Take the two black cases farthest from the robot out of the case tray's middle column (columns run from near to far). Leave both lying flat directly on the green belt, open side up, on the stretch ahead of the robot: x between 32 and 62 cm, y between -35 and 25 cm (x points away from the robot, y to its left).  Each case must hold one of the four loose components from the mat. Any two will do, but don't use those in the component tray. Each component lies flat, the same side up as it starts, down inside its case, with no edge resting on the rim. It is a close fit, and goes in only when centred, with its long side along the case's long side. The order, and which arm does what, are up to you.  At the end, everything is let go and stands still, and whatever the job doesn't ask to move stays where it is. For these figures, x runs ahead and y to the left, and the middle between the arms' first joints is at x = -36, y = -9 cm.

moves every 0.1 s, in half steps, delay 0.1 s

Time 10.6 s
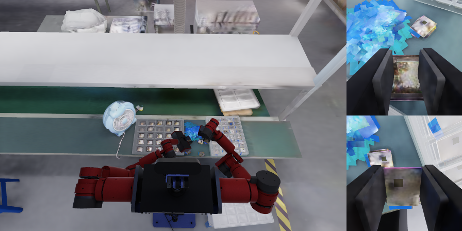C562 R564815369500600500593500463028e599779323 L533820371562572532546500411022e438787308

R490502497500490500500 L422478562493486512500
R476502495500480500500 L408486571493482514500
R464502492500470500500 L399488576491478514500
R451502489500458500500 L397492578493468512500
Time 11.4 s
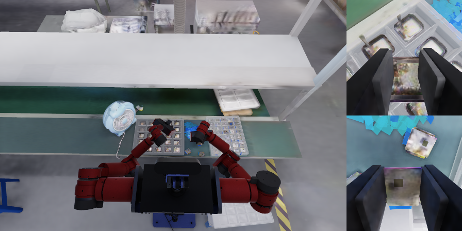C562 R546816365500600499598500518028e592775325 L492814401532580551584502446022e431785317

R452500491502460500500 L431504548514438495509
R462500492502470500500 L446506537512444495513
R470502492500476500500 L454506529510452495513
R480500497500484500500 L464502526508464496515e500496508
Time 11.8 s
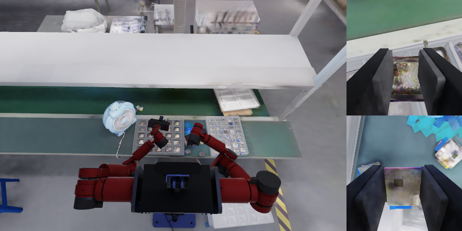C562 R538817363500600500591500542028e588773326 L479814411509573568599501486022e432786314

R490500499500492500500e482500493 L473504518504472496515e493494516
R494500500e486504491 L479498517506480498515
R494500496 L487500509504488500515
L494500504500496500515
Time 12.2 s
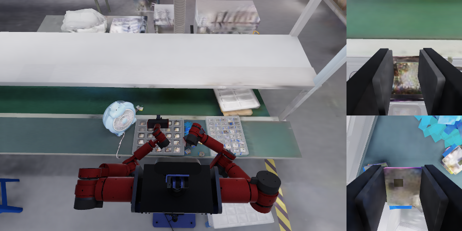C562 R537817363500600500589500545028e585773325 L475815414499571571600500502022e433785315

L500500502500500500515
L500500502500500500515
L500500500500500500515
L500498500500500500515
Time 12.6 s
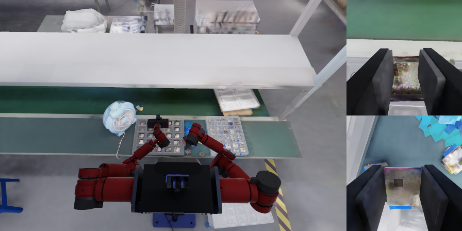C562 R537817363500600500589500545028e586773325 L475815414499571570600500502022e433785315

L500500500500500500515
L500500500500500500515
L500500500500500500515
R512500503 L508500494500504500506
R524498505 L517500489500508500506
R551498511 L533502476500516500506
R575498516 L548502465500524500506
R589498519 L567504450500534500506e483516487
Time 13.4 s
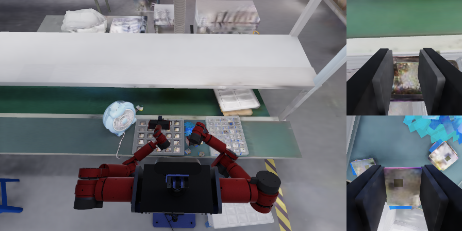C562 R544816364500600500589500545028e591774326 L480815410505571570600500492022e432786314

R595496519 L584506439500542500506e483518485
R581498517 L588506435500548500506
R563498514 L590506433500548500506
R543498511 L590504431500548500506
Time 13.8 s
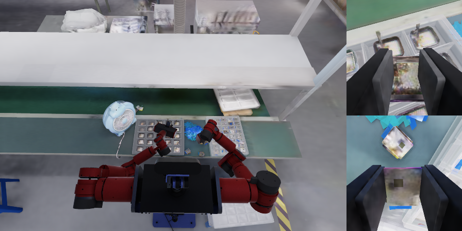C562 R561815368500600500589500545028e603776326 L499815397528571565592500460022e430789311

R528500506 L590504431500548500506e515504481
R512500503 L590502435500548500506e523500479
L594504431498548498506
L586502439500542500506
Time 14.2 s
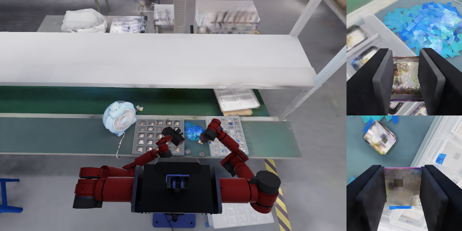C562 R566815369500600500589500545028e607777326 L519816382550571550571500429022e433790309

Re514492507 L575502444502538500506
Re516490509 L561512455502532500506e527492492
R504500502 L548524465500524500506e529494484
L531536476498512498506
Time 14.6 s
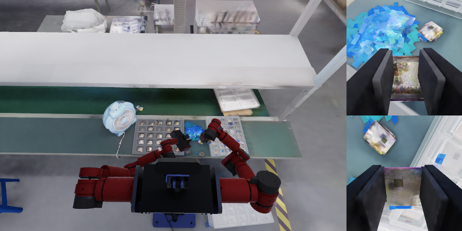C562 R566815369500600500589500545028e608776326 L533819371561571535549501413022e436788309

L511548491500506500506
L500544496498502502506
L498532500498500502506e509504482
L500520500500500500506e511504481
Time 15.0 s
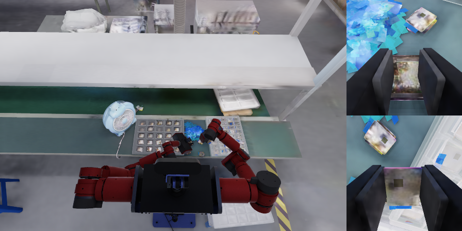C562 R566815369500600500589500545028e608775327 L536827369563571532545500411022e437788308

L502512498500500498506
Re510492507 L500506500500500500506
Re510494505 L500504500500500500506
R504500502 L500500500500500500496
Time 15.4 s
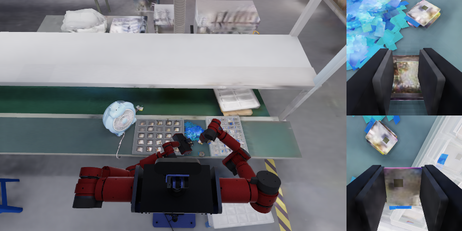C562 R566815369500600500589500545028e609775327 L536829369563570532545500411022e438788306

hold
hold
hold
hold
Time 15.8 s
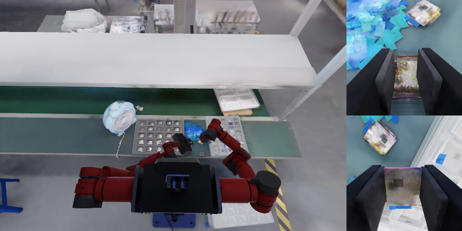C562 R566815369500600500589500545028e609775327 L536829369563571532545500411020e438788306

hold
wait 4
L500490500
L500480500
L498470504
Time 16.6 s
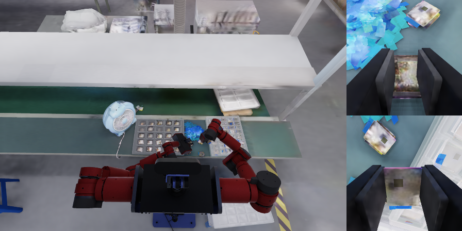C562 R566815369500600500589500545028e609775327 L536828369563571532545500411020e438788306

L494466506
L481454515500498500500
L469444524500498502500
R488500497 L443460543496492508500
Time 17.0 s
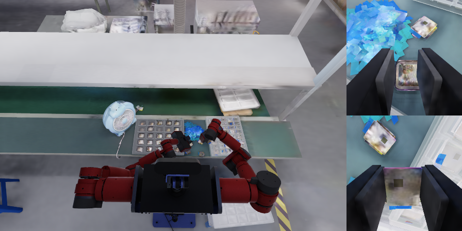C562 R566815369500600500589500545028e609775327 L533819371562571532546500411020e438787308

R476502495 L422480560493486512500
R449502489 L408486571491482514500
R427502484 L402490574491480516500
R411504481 L399490578495468512500
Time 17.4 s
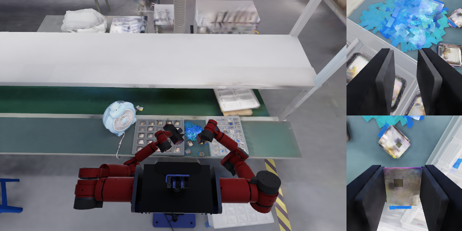C562 R559816367500600500590500544028e604774327 L515815384552579533555499417020e435785315

R405504481 L401492576500458508500
R421502481 L408498567502450502506
R435500484 L414498563508442498506e482510497
R459500490 L427504552510440497508e489512489
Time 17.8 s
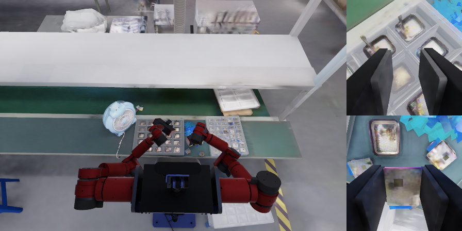C562 R540817363500600500589500545028e591772327 L492814401531580551584502446025e432785317

R474500495 L431504548512440497506
R488500497e480504491 L444504537512446495505
R496500500e486506491 L454504531512452495500
R496502496 L465506524508464496500
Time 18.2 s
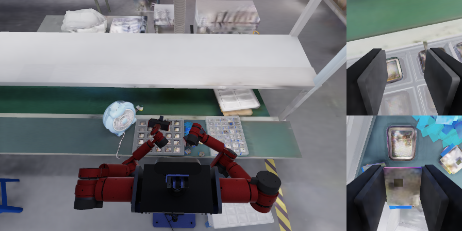C562 R537816363500600500589500545028e587772327 L480814410511574566598502482034e432786315

L473504518506472496500e497494514
L481502513504480498500e489494517
L485498511504490500500
L494498506
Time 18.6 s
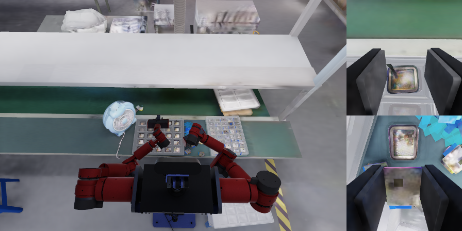C562 R537817363500600500589500545028e587772326 L475815413500571570600500501034e432785316

hold
hold
hold
R496508508 L500512500498498500475
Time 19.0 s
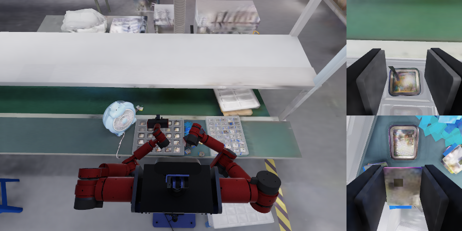C562 R537817362500600500589500545028e586772326 L475814414499571571600500502034e432785316

R493518516 L500522500498498500475
R488534527 L500536500500500502490
R484546535 L498550500
R491540524 L498542498e482506505
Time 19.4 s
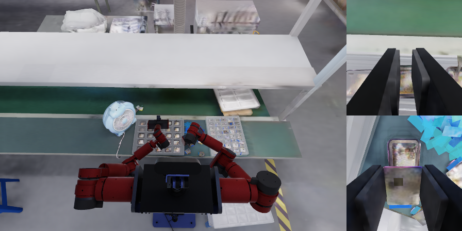C562 R534822367499600500589501545028e585771326 L475820414498571571600500502010e432786316

R498532508 L498528498e484502507
R500522502 L498516502
R500512500 L498512500
R500508500 L500506500
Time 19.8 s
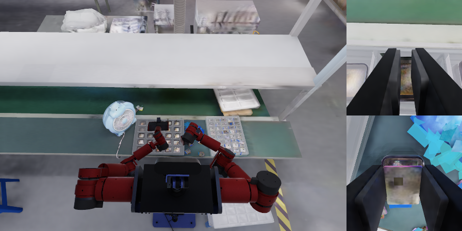C562 R534828369500600500589500545028e584771326 L474826414498571570600501502009e429786316

R500510500
R500510500
R500508500
hold
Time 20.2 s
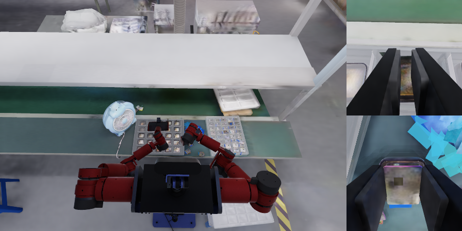C562 R533830369500600500589500545028e583771326 L474827414498571570600501502009e429786316

hold
hold
hold
R500500500500500500514 L500500500500500500520
R500500500500500500509 L500500500500500500520
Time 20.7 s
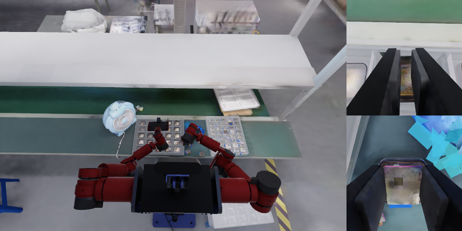C562 R533830369500600500589500545032e583771326 L474827414498571571600501502015e429786316

L500500500500500500507
L500500500500500500506
L500500500500500500506
L500500500500500500506
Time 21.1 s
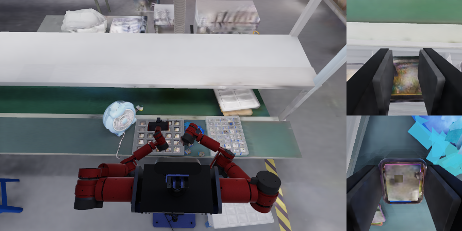C562 R533830369500600500589500545037e584771326 L474826414498571571600501502022e429786316

L500500500500500500506
L500500500500500500506
L500500500500500500506
R502490500 L500500500500500500506
R502478500 L500500500500500500506
R500470500510500505500 L500488500500500500506
R500466500520500509500 L500476500500500500506
R504480496533500518504 L500458500500500498506
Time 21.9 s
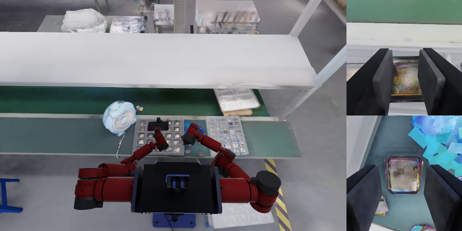C562 R533825369497600505589500545037e587773324 L474825414498571570600501503022e429786316

R504492494547500525500 L502446500500500498506
R509500488555500527506 L502456502500500500506
R509500486558500529505 L502472502502500500506e493492516
R511504481551500527505 L502486502502500500506e489496513
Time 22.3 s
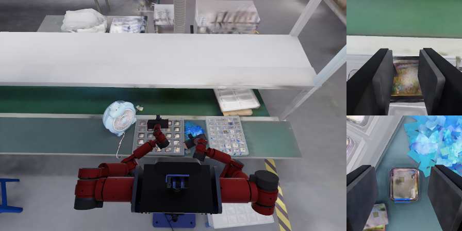C562 R533821370475584548589500545045e604788309 L475816414498571570600500503022e430785318

R513510481541502520500e570542396 L498496502500500500506
R511508487531502516500e549528415 L500500500500500500506
R509506486525500513500 L500500500500500500506
R508504492518500507500 L500498500500500500506
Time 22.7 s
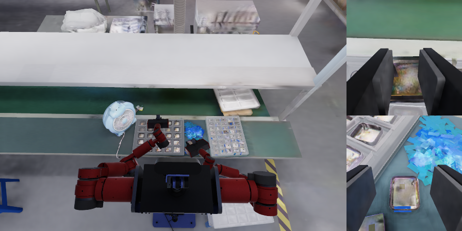C562 R534820368466565568589500545048e616795293 L474815414498571570600500503022e429784319

R506506494510500505500 L500498502500500500506
R502504498 L500500500500500500506
R502504498 L500500500500500500506
L500500500500500500506
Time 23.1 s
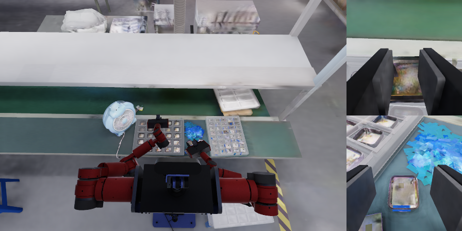C562 R535821367464559572589500545048e619796288 L474815414498571570600500503022e429784319

L500500500500500500506
L500500500500500500506
R500508504 L500500500500500500506
R498516506 L500500500500500500506
R498528506 L500500500500500500506
R498538506 L500500500500500500506
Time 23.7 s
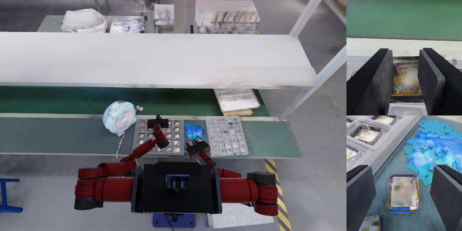C562 R534823368463559572589500545048e619796288 L474815414498571570600500503022e429784319

R500532502 L500500500500500500506
R502522500 L500500500500500500506
R502516500 L500500500500500500506
R502512500 L500500500500500500506
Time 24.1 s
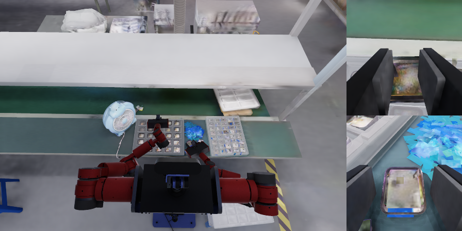C562 R534829368463559572589500545048e620796287 L474815414498571570600500503022e429784319

R502506500 L500500500500500500506
L500500500500500500506
R500500500500502498481 L500500500500500500506
R500500500502502498481 L500500500500500500506
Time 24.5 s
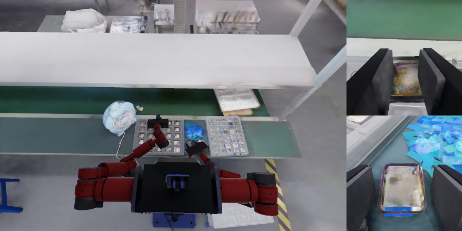C562 R534830369465559573590499544038e620796286 L474815414498571570600500503022e429784319

R498500498500500500492 L500500500500500500506
R500502498500500500492 L500500500500500500506
R500500502502500500492 L500500500500500500506
R502488500 L500500500500500500506
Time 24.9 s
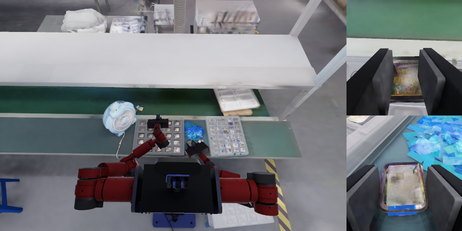C562 R534830368464558573590500545038e619796286 L474815414498571570600500503022e429784319

R500474500 L500500500500500500506
R498458500 L500500500500500500506
R498446500 L500500500500500500506
R498458502 L500500500500500500506
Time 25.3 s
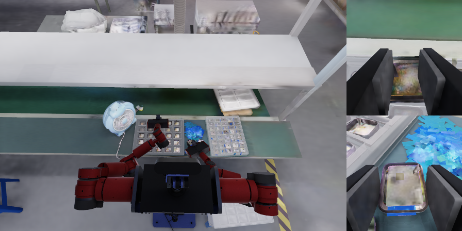C562 R534822368465559573590499544038e619796288 L474815414498571570600500503022e429784319

R498474502 L500500500500500500506
R498486502e490502495 L500500500500500500506
R498494502e492504494 L500500500500500500506
L500500500500500500506
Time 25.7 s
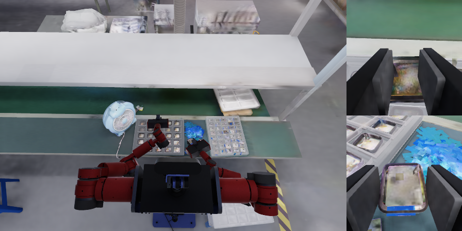C562 R534819368464559573590499544038e618796288 L474815414498571570600500503022e429784319

L500500500500500500506
L500500500500500500506
R503498510 L500500500500500500506
R507498520500502500490 L500500500500500500506
R519494545500504500490 L500500500500500500506
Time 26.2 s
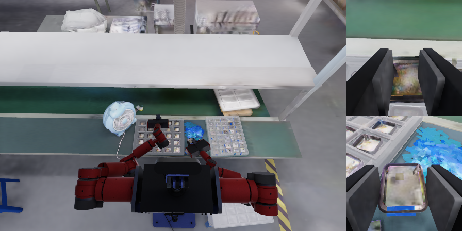C562 R534819370464559573590500544038e618796289 L474815414498571570600500503022e429784319

R526492566500506500490 L500500500500500500506
R537488592502508500490 L500500500500500500506
R542486607502508500490 L500500500500500500506
R548488613500510498490 L508500494500504500506
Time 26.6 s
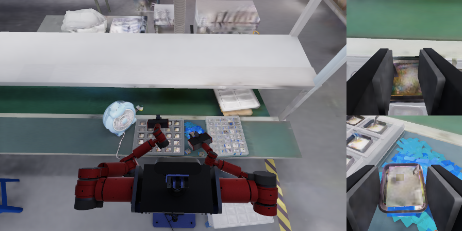C562 R540817385467559574592500540038e618793297 L474815414498571570600500503022e429785319

R547490617500510498490e489478553 L517500489500508500506
R546494615502510500490e485478547 L533502476500518500506
R544496613502510502490 L548502465500526500506
R546502615502510500490 L567504450500534500506
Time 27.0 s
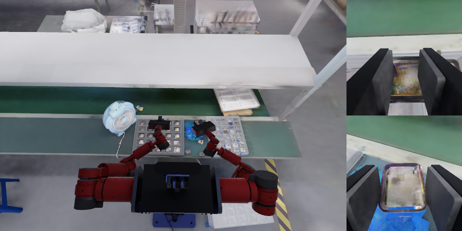C562 R550817409473559576594500534038e617788309 L480815410505571570600500492022e429786317

R546506615502510498490 L582504439500542500506
R544510611500510498490 L588504433500546500506
R542512607500510500490 L592504431500548500506e514514465
R535512592502508500490 L592504431500550500506e522512465
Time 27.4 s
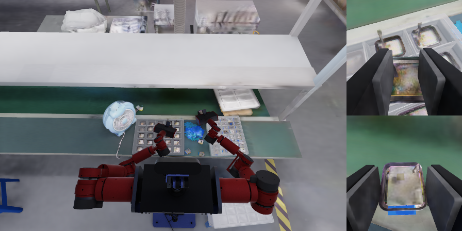C562 R560820433478559578596500527038e613780321 L498816397527571565592501460022e428789314

R532516576500506498490 L592506429498548498506
R519520553 L592504431498548498506
R510522535502504500490 L590502433500548500506e525494491
R505526514 L584502441500544500506e533492488
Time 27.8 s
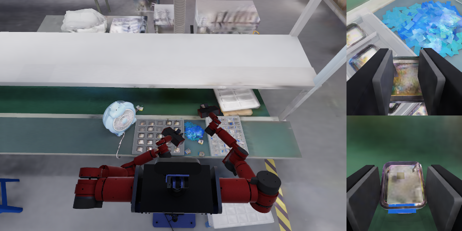C562 R566825448482558579597500522038e603772329 L520817380552571548567501426022e431789311

R498524502 L577502442498538498506
R498518500 L561510455500530500506
R498512498 L550522465502524500506
R500506500 L529536480500514500506e519500481
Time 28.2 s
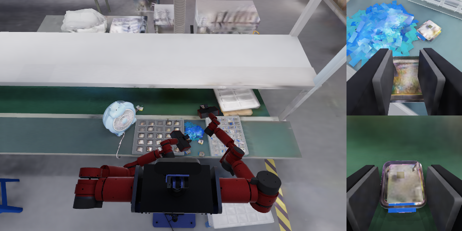C562 R566828449482558579598500522038e598772329 L533819371562571534549500413022e435788310

L508548492500504500506e516506471
R500500500500500498514 L504542494498500500506
R500500500500500500513 L500532498498500502506
L500518500500500500506
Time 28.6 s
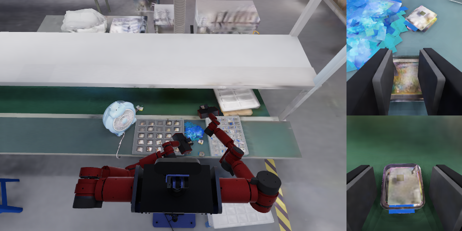C562 R566829449482558579598500522048e598772329 L536827369563571532545500411022e437788307

L498512500500500500506
R500488498 L498508500500500500506e509502486
R500476496 L500504500500500500506e511502485
R507464486 L502500496498500500496
